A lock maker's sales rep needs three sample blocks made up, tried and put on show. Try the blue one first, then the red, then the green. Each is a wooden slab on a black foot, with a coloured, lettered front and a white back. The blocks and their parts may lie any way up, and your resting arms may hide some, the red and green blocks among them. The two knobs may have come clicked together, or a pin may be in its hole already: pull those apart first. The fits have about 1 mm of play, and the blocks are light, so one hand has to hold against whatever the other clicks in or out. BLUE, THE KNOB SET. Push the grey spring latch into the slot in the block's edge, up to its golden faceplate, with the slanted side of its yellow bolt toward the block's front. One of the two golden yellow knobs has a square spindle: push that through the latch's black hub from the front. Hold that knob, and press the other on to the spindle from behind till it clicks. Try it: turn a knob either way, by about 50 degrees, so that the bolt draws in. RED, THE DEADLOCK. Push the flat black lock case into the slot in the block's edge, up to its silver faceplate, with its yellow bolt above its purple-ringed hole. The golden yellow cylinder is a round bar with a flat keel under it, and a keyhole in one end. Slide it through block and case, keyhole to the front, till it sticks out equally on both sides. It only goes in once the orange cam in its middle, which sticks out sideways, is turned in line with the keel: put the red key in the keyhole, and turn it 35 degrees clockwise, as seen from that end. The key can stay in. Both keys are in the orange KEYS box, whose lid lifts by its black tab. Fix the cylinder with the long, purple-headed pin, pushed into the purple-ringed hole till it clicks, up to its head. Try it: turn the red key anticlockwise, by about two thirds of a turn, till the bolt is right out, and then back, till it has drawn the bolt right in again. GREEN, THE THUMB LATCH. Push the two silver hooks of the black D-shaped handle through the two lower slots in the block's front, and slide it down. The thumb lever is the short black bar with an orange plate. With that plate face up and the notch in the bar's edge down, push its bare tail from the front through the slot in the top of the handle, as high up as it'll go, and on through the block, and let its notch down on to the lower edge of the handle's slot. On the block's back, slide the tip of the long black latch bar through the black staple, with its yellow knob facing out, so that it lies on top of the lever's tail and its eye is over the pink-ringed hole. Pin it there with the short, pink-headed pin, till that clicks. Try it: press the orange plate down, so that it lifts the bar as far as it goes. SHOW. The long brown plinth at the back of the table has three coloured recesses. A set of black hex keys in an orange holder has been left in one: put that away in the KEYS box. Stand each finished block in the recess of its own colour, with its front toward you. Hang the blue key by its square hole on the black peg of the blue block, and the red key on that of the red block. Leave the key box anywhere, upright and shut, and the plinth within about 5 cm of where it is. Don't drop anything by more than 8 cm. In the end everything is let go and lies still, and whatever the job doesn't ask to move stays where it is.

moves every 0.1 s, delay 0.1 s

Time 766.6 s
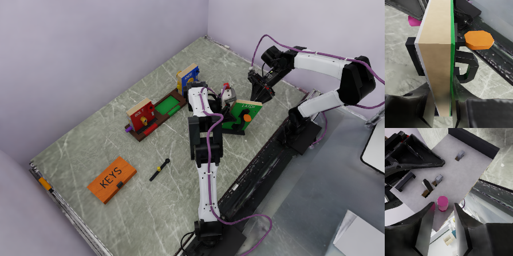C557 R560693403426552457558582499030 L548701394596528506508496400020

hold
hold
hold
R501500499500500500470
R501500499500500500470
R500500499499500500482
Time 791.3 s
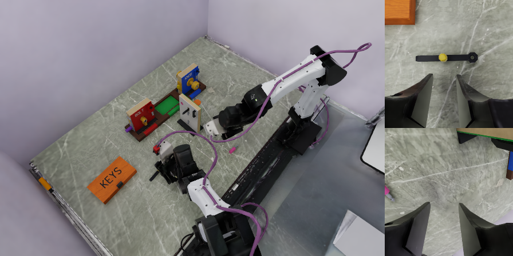C557 R535712389456585528459453578044 L472722344435560547561503579036

R495474531503515530500 L497494503
R497473531503516531500 L497494503
R498473531502516531500 L498496502
R501474531502517531500 L499498501
R503474531501517530500
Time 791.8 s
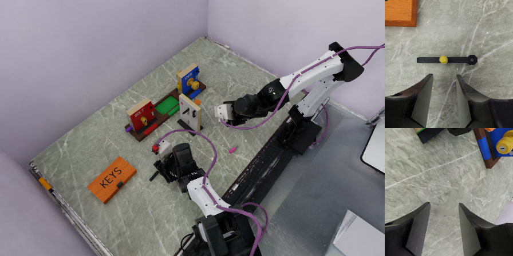C557 R537705399436567537487442581044 L472720345434559547559502580036

R506475531501518530500
R508475530500518530500
R504477527500518530500
R500478523499518530500
R481481509498517530500
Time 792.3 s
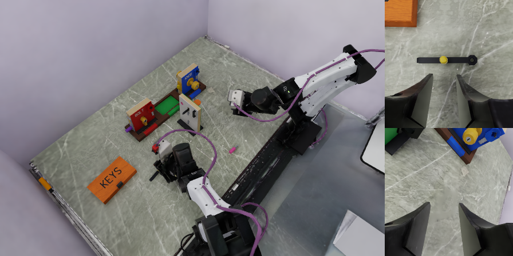C557 R542699409425545549517442580044 L472720345434559547559502580036

R467484498496515530500
R467486494496512525500
R464490488495510524500
R463490485494510525500
R465492485494509523500
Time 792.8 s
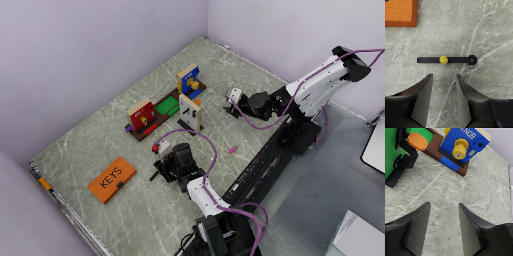C557 R533697408423528558539450577044 L472720345434559547559502580036

R465493483493509523500
R465489482492510526500
R465490480491510527500
R468497479490509526500
R474500480490509525500
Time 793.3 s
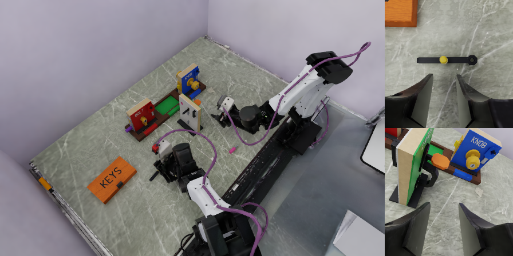C557 R522702401423517562552460576044 L472720345434559547559502580036

R476501481489509526500
R480504481489509525500
R484505483489508523500
R488502487490507520500
R491501489490506518500
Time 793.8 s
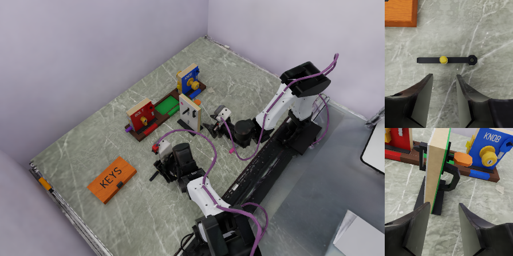C557 R515708394425507566563476574044 L472720345434559547559502580036

R493501491491506516500
R494503492492505513500
R495505492493504511500
R496505493494503509500
R496503494495503508500
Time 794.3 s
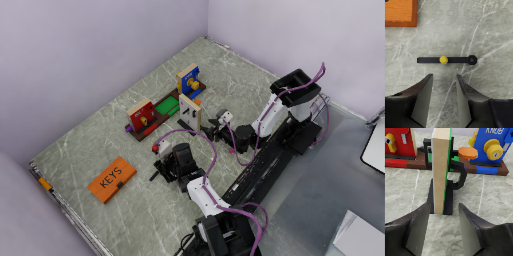C557 R513710392427502569568489572044 L472720345434559547559502580036

R496505494495503507500
R496505494495502507500
R496506494496502506500
R497506495497502505500
R497504496497501504500
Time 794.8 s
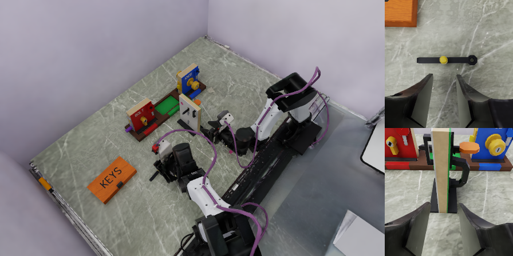C557 R513711390428500570570495571044 L472720345434559547559502580036

R497502497498501503500
R497501497498501503500
R497501497498501502500
R497501497
R498502497
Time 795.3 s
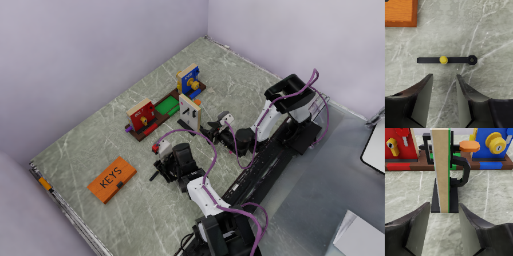C557 R513711390429500571571498571044 L472720345434559547559502580036

R499504498
R500504500
R500503500
hold
hold
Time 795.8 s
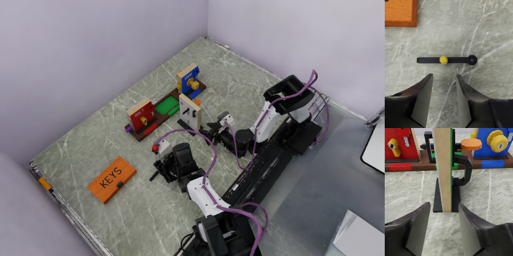C557 R512712389429500571571500571044 L472720345434559547559502580036

R498501504501500499492 L497503500500500500493
R496502508501501500492 L494505501500499500493
R489504515500501500494 L490511504501499500494
R484505519 L487516508
R480503524 L488515510
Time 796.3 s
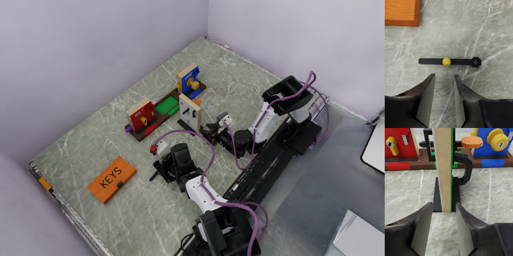C557 R511713391430500572572499570037 L469722345434560544557503582029

R480503520 L490513509
R482504515500497499500 L494509508502503501500
R487504509500496499500 L497506506502503501500
R489503507500497499500 L499506503
R490503507 L500505502
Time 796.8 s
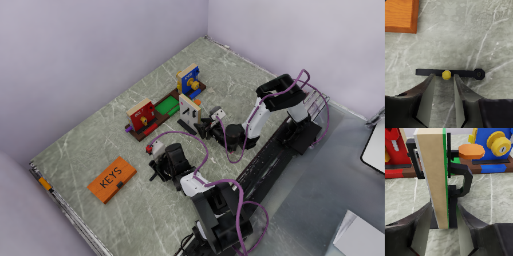C557 R506714398432501573573499568037 L466726347433560545557502582029

R490503508 L500506501
R490503508 L500507500
R491502508 L501507499
R491502507 L501507499
R493501506 L501506499
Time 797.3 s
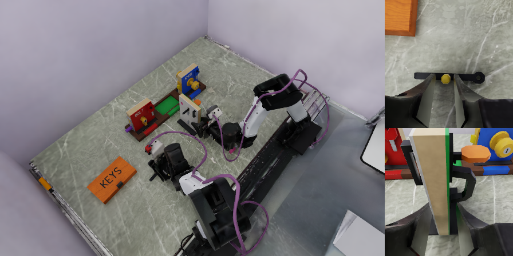C557 R503715400431501573573499569037 L465727348433559545557501582029

R494501506 L502506499
R495500504 L502505498
R496500503 L503505498
R496500503 L503505498
R497500503 L503505498
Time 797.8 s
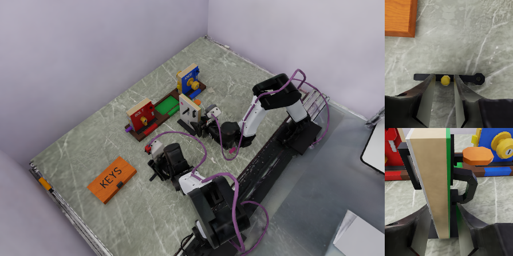C557 R502716401431501572572499569037 L464727349433559546557501582029

R497500503 L503505497
R497499503 L503506496
R498499501 L503506496
L501503497
hold
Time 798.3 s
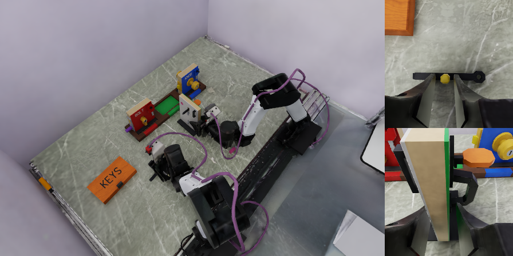C557 R502716402430501572572499570037 L465728348434559547559502581029

hold
hold
R500499500500500500464 L500500500500499500471
R500499500500500500464 L500500500500499500471
R500499500500500500477 L500500500500499500483
